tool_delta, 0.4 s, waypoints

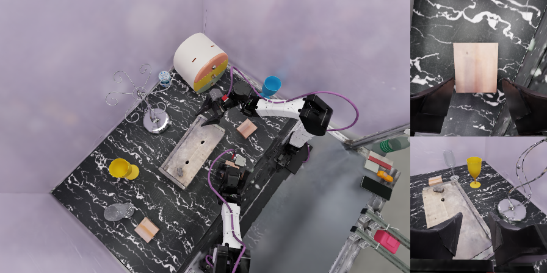R -8 816 318, -89 0 -45, -45 1 89, 49. L 138 1025 105, 21 77 60, 95 0 -32, 88. Camera 1056, 1 96 28, 100 -1 0

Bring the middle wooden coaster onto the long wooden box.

R500500500500500500501 L498498506500501500501
